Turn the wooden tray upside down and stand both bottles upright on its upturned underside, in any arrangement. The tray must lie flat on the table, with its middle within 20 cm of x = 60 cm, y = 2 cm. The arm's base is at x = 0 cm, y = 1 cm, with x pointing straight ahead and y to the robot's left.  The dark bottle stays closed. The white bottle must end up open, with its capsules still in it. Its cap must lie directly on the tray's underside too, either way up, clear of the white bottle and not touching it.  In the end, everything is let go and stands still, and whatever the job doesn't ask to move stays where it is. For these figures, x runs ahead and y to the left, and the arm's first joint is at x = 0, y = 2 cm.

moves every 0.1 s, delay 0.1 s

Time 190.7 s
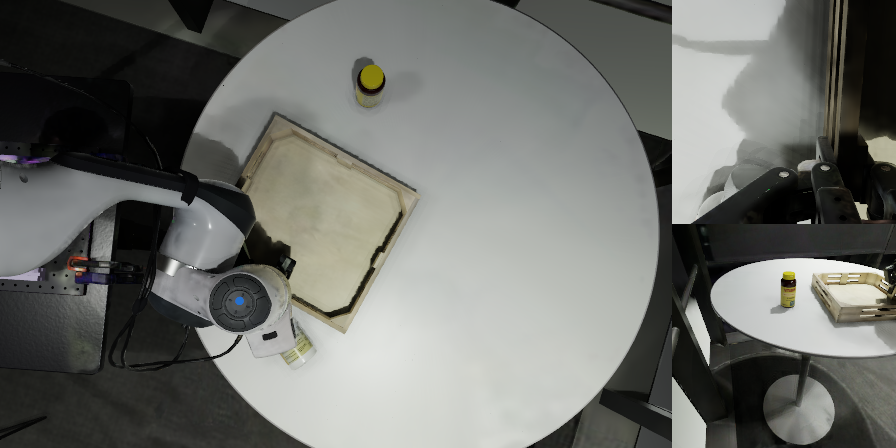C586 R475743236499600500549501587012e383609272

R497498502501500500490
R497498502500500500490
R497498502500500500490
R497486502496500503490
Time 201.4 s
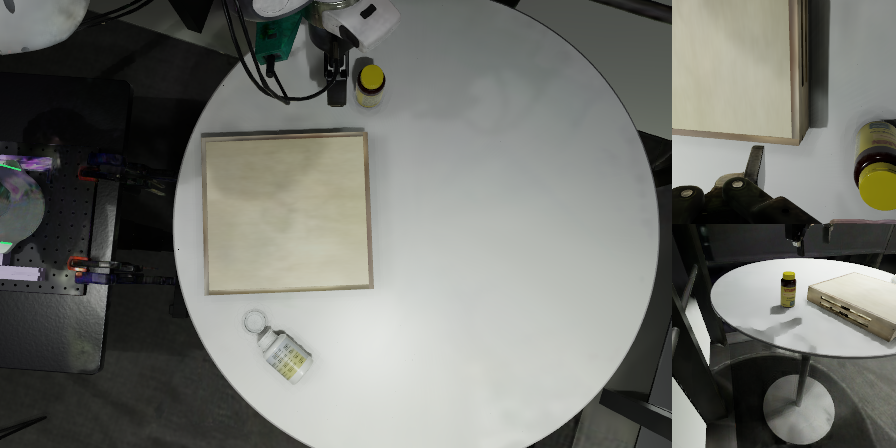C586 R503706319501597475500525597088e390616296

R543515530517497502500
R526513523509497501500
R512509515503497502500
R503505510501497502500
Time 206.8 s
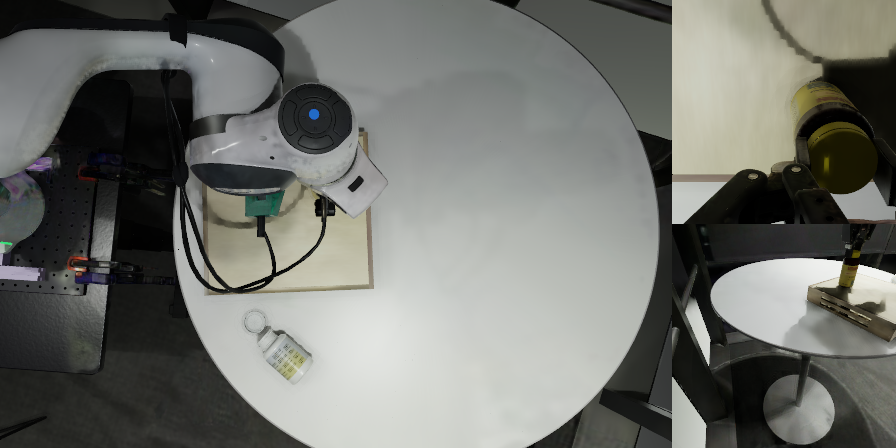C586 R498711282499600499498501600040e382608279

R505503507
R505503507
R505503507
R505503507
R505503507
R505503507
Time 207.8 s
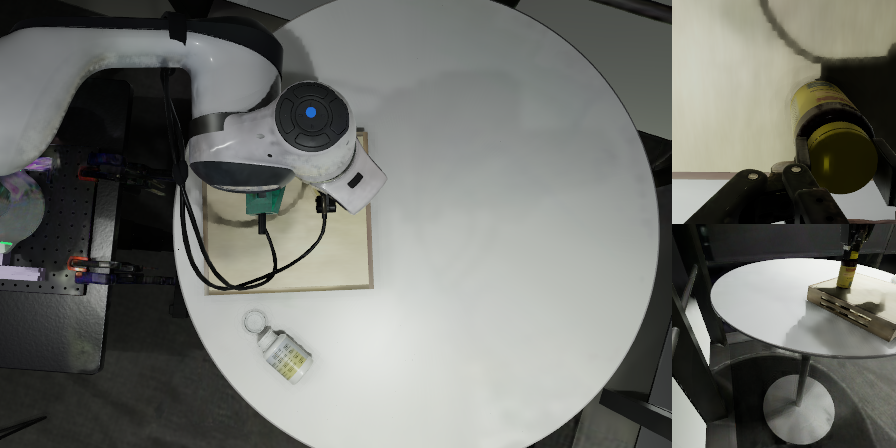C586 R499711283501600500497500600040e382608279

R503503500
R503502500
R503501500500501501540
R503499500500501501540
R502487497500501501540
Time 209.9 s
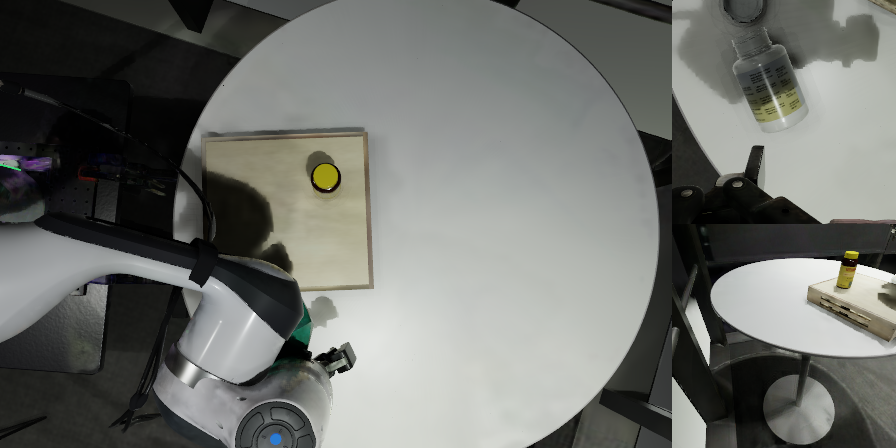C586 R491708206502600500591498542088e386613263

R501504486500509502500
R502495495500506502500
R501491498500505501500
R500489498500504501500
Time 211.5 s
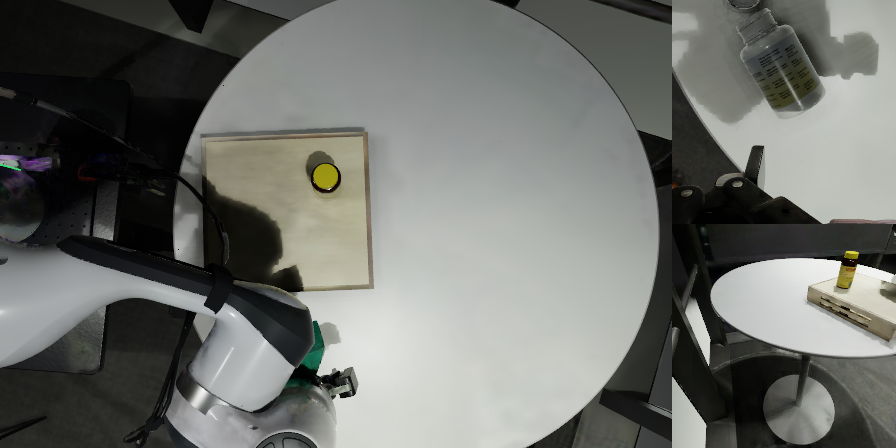C586 R491710201500600500595500532088e389616260

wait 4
R492507505495495496500
R484515510490490493500
R476521516485484489500
R467522523482479486500
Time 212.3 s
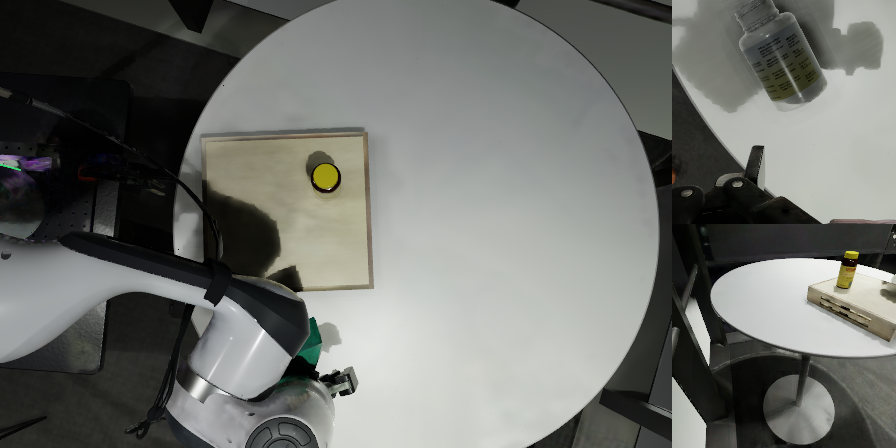C586 R492712200501600496594500534088e388615260

R461519526481476485500
R456516527480475484500
R453514527480475484500
R453515527480475484500
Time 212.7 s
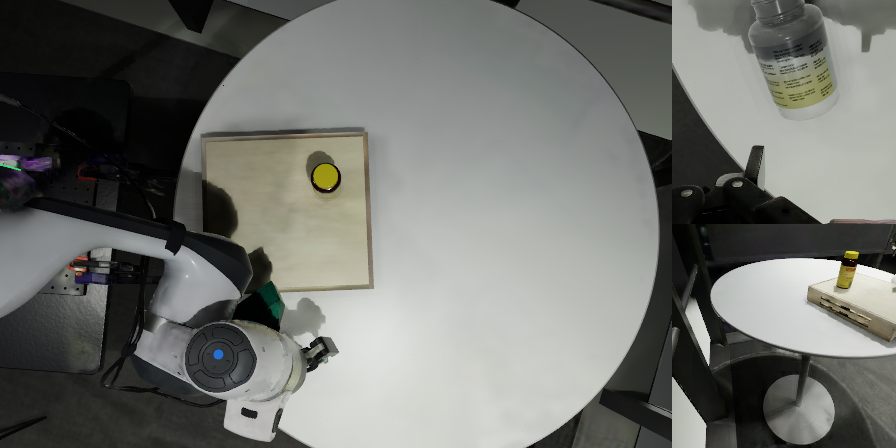C586 R487721203519595474583498555088e379607267

R454515528483479485500
R463511527490485489500
R470511526495489491500
R477506524497491492500
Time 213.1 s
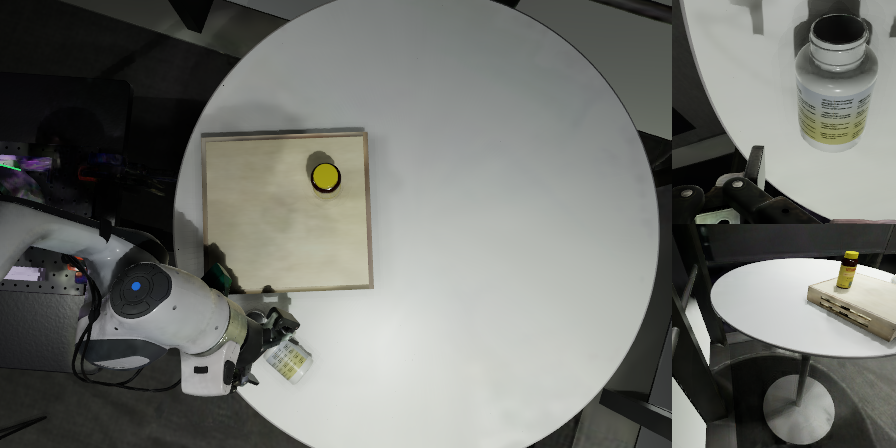C586 R477726207536585461570503571088e374604271

R485502520499493494500
R490503516501496496500
R495502512502498497500
R497502510502498498500
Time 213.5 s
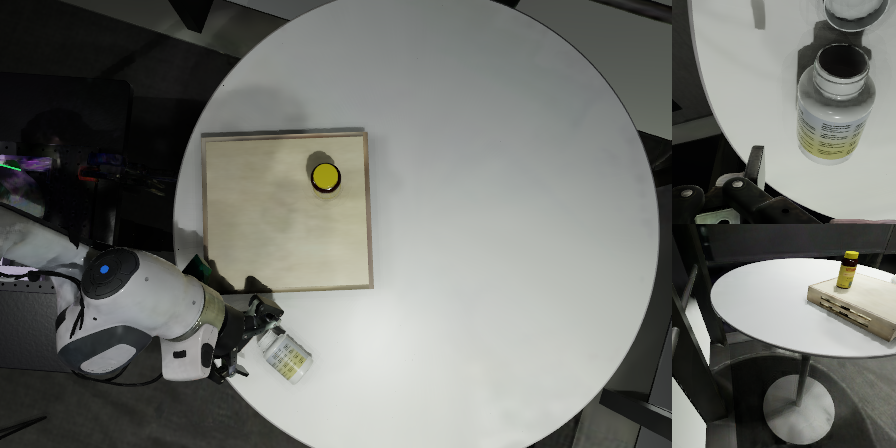C586 R473727210541582460566503575088e374604276

R496502509502498498500
R496502509503498498500
R496502507502499498500
R496501505
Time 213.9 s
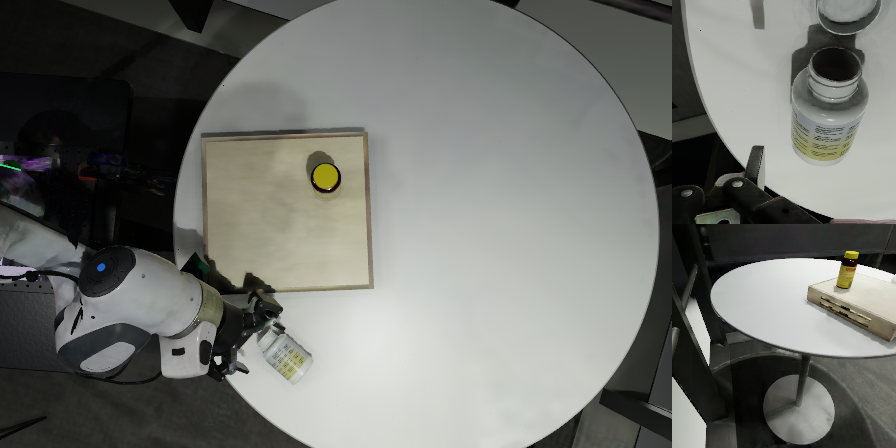C586 R473727211543582461566502575088e375604277

R498500503
hold
hold
hold
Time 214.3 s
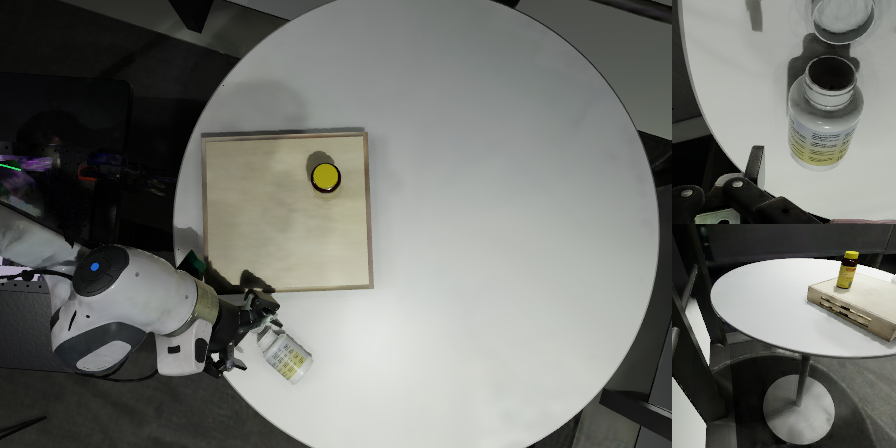C586 R472727212544582462565500576088e375604278

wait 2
R506509495
R511518491
R516528485
R521535481
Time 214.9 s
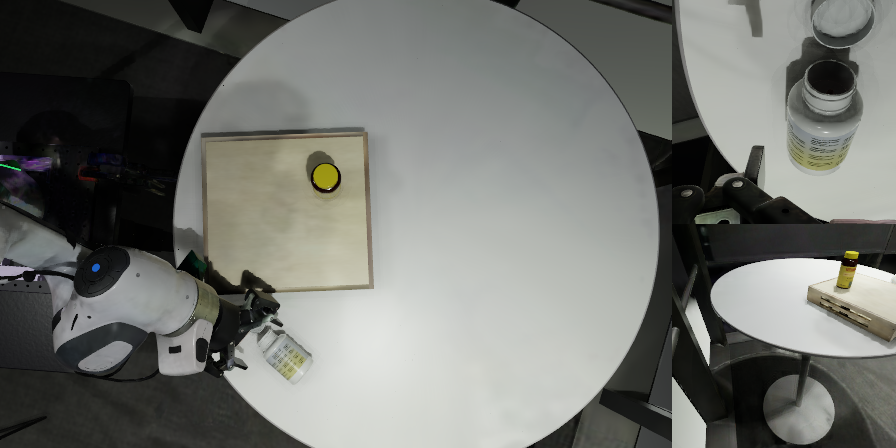C586 R472729212544582463565500576088e377605278

R524536480
R525535481
R523529484
R521523486
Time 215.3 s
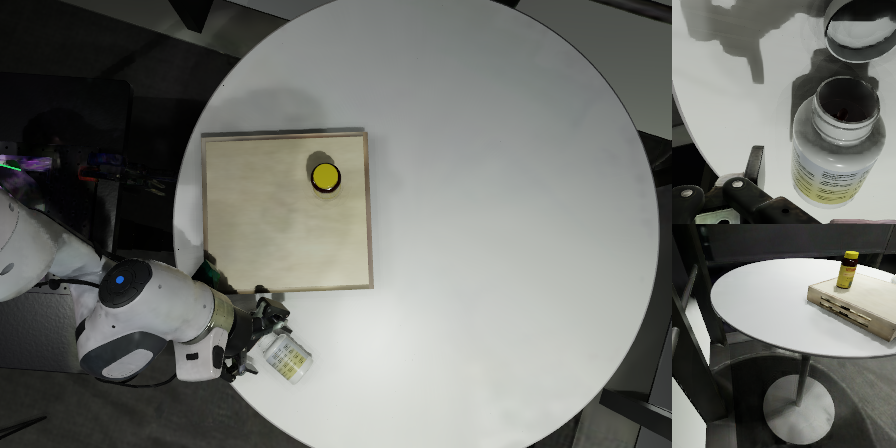C586 R476738208543582463565501576088e388612278

R517514489
R513507492
R510503494
R509501496
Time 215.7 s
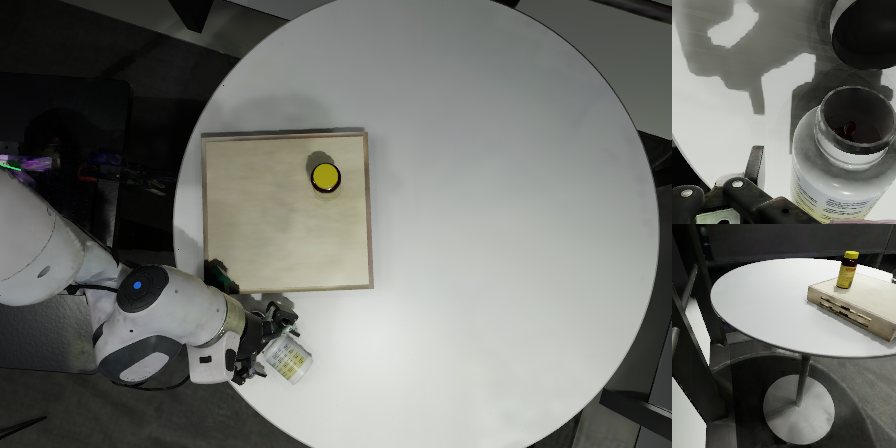C586 R479743206543582462565501576088e393617277

R508501496501501499460
R507501496501502499460
R505501496501501499460
R503501496500501500460
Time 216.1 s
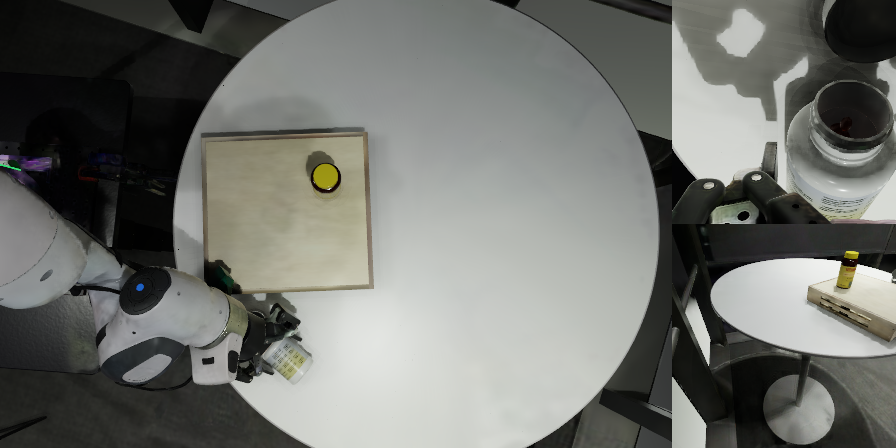C586 R480743206544582463565500576069e394617276

R501501498499500501460
R500501500499500501460
R499501500499500501460
R499501500499500501460
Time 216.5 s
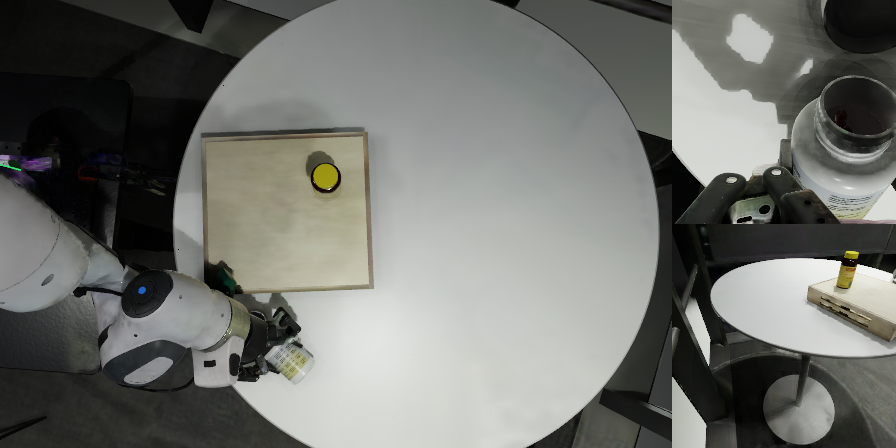C586 R481743205544582463566499575057e394617275

hold
hold
R498493500500500502490
R498485501
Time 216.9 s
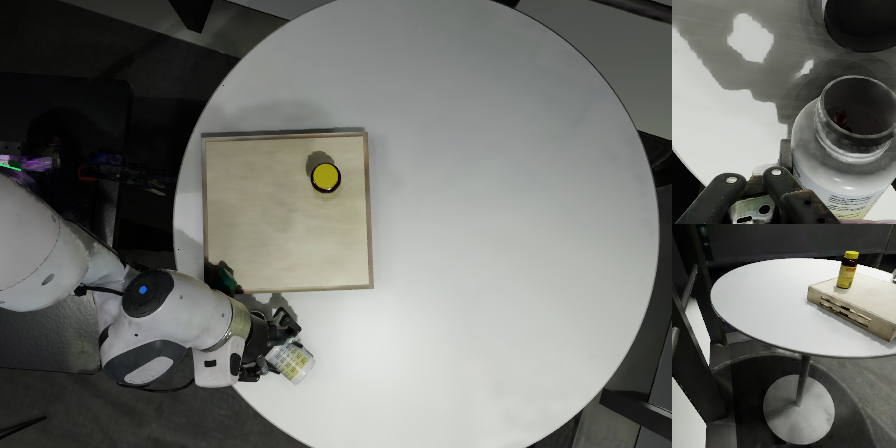C586 R481743205544582462566499575057e393617275

R496484502505502503490
R496474501507502503490
R496472501507501502490
R496465499508502502490
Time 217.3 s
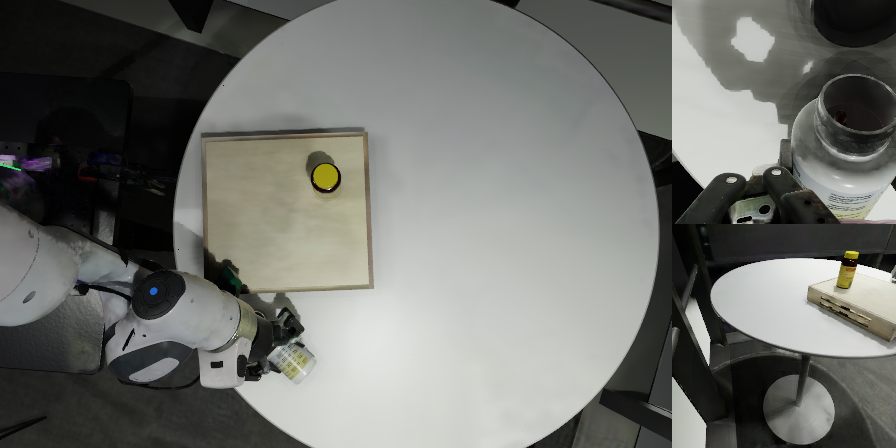C586 R481742205539585464568499573057e388614268

R496462499508503502490
R495460502512505504490
R493466504511504504490
R493461504515506506490
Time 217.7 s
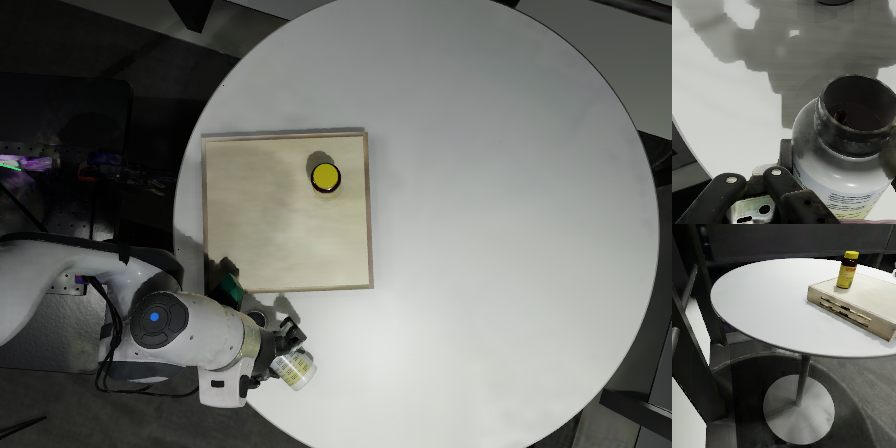C586 R482734205535589472572494570057e377608258

R494459504518508508490
R496455505522510510490
R500454509524510510490
R502457512525511510490
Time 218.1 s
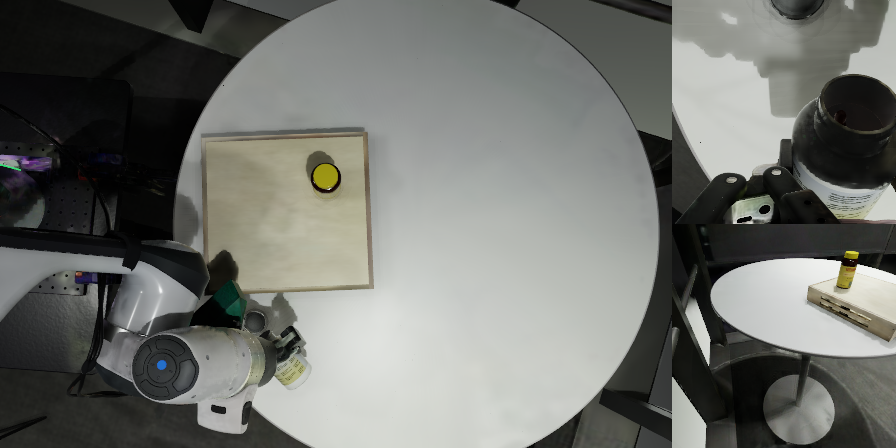C586 R480725208524596489579487561057e370605256

R504465517525511510490
R506472520525512511490
R509481522525512511490
R511488522526514511490
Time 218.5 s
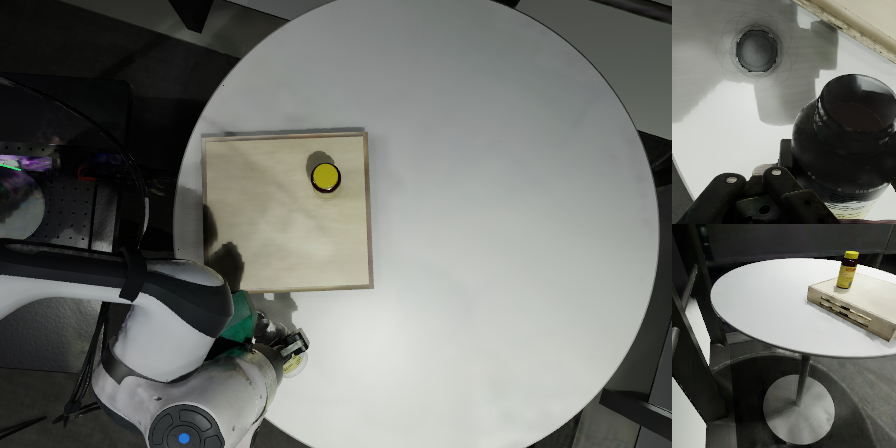C586 R480715216513598513586483548057e370605255

R512494522526515512490
R513497522526516513490
R513498522526516513490
R514498523526517513490
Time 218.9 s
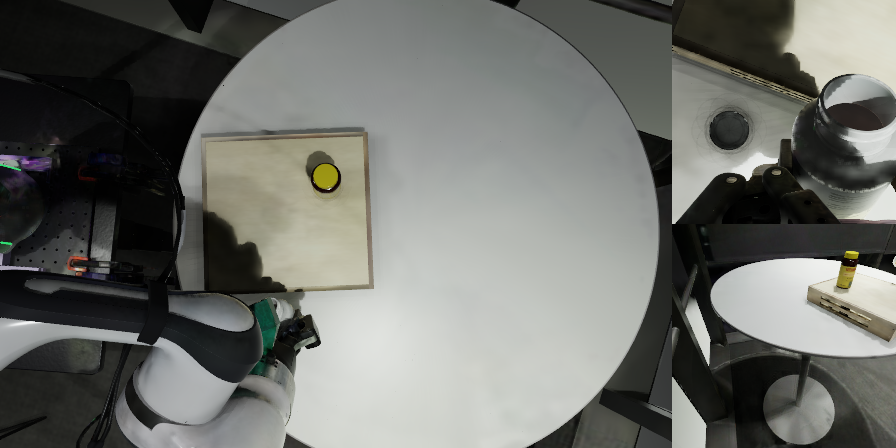C586 R481713226504592539592482534057e375610249

R513498524526517514490
R513497525526517514490
R513497528526516514490
R513497531526516515490
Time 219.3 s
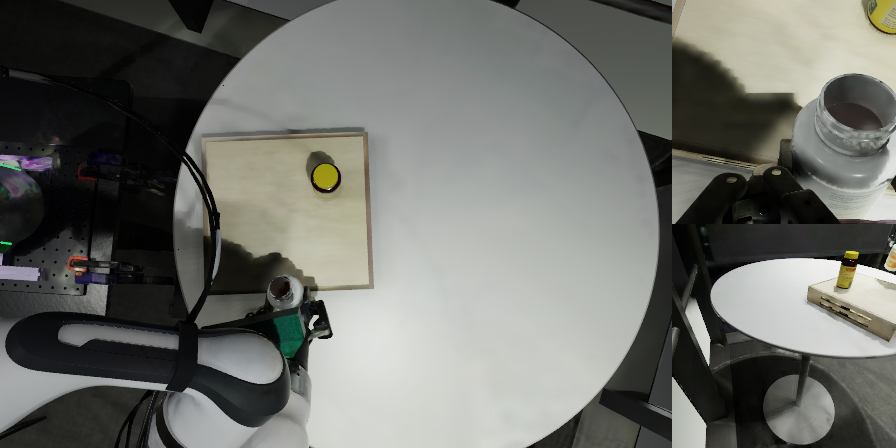C586 R484713238500578562598486517057e380617242

R513502534523515514490
R513506537521514514490
R511514530513510511490
R508520523507507508490
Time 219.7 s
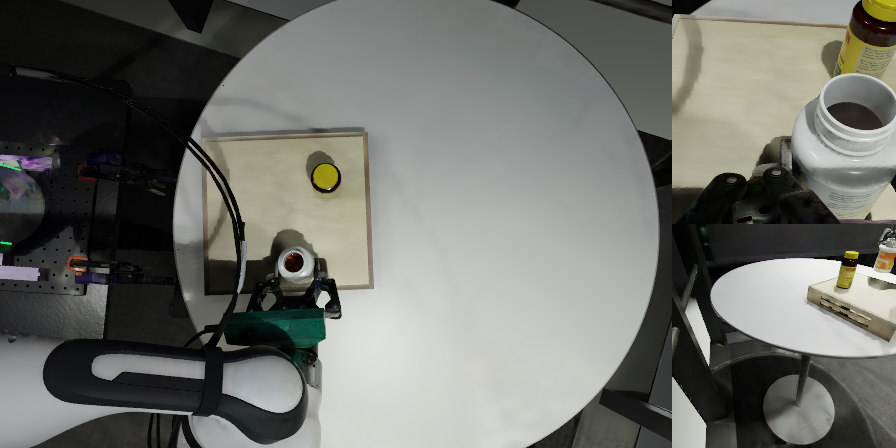C586 R488714251501560580600494503057e384624238

R505521512501505506490
R504521505499505505490
R504519499497505504490
R503517495497505504490
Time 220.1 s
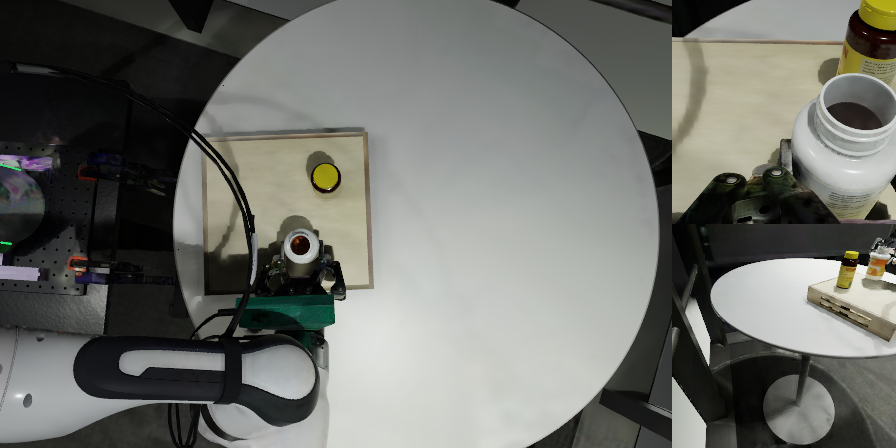C586 R489719257500555584600497502057e387627237

R502513493496505503490
R501510492496505503490
R501508492496505503490
R501506492496504503490
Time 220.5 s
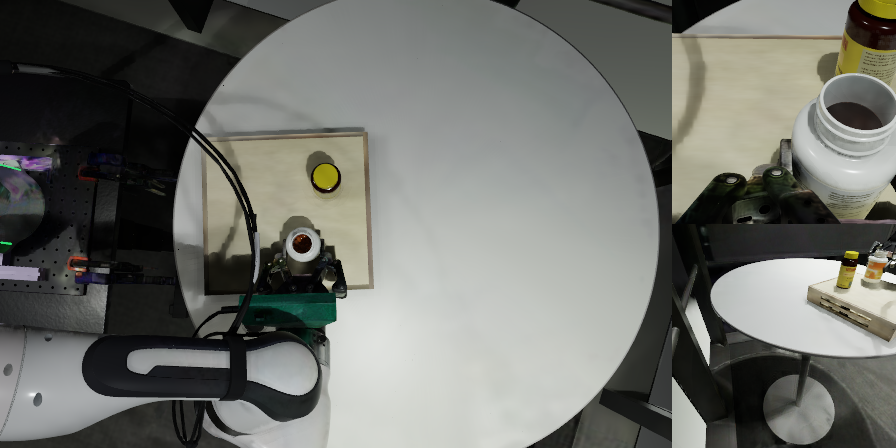C586 R489721258500554584600497502057e388629236

R501506492496504503490
R501506492496504503490
R500506493496504503490
R498505495497503503490
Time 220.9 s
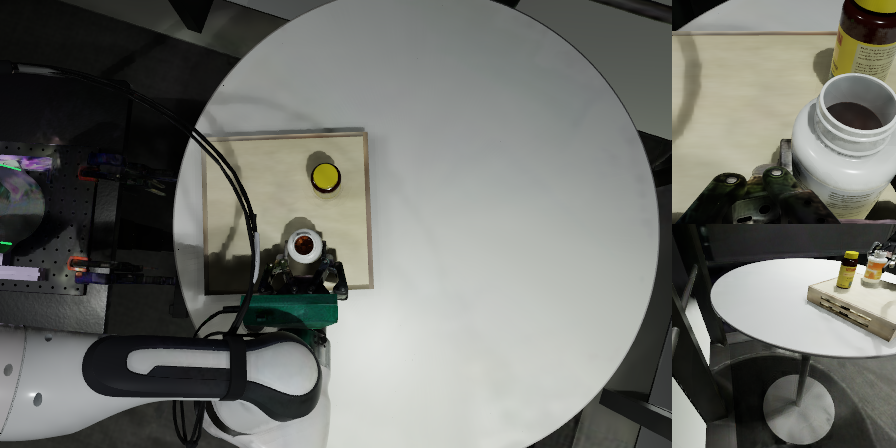C586 R490721257501555583600498500057e388629236

R497503497498501502490
R497500499
R497499500
R498498500
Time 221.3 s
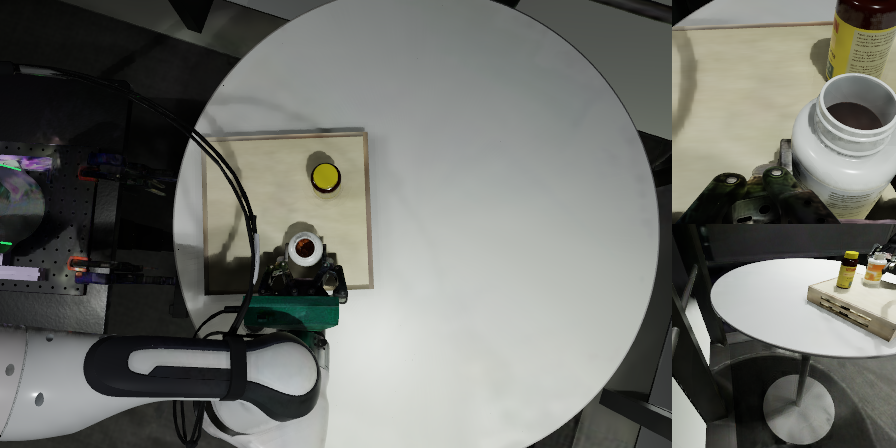C586 R490723256502556583600500497057e388628236

R498498500
R498499499
R498500499
R498501499
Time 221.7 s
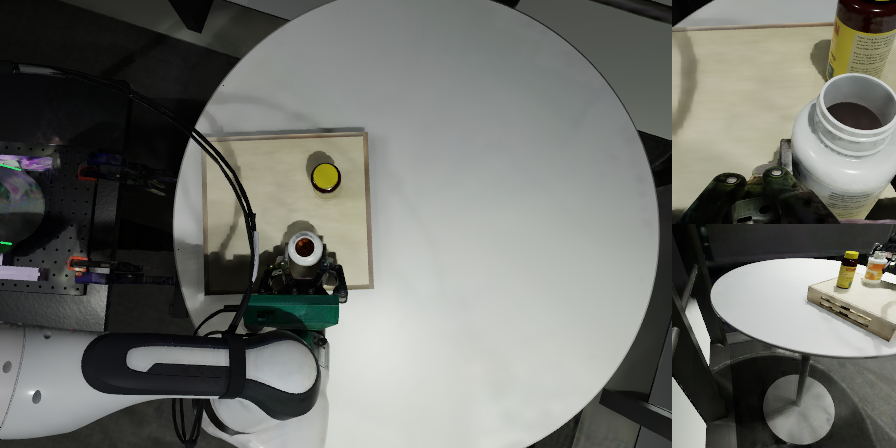C586 R490722256502557582600500498057e388628237

R498501500
hold
hold
hold
